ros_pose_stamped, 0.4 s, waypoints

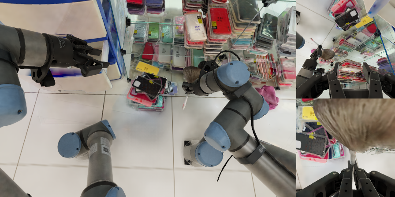R 277 -222 267, 19 18 -96, -20 -96 -22, 4. L 268 123 527, 39 -54 -74, 81 59 0, 50. Camera -4 -40 945, 33 1 -94, 6 -100 1
right_pose: {position: {x: 0.2770, y: -0.2216, z: 0.2675}, orientation: {x: -0.985, y: 0.109, z: -0.085, w: 0.103}}
right_gripper: {position: 0.0040}
left_pose: {position: {x: 0.2680, y: 0.1232, z: 0.5273}, orientation: {x: 0.424, y: 0.831, z: -0.163, w: 0.320}}
left_gripper: {position: 0.0501}

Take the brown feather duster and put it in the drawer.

right_pose: {position: {x: 0.2909, y: -0.0797, z: 0.3710}, orientation: {x: -0.947, y: 0.256, z: -0.124, w: 0.147}}
right_gripper: {position: 0.0000}
left_pose: {position: {x: 0.2680, y: 0.1232, z: 0.5272}, orientation: {x: 0.424, y: 0.832, z: -0.163, w: 0.320}}
left_gripper: {position: 0.0503}
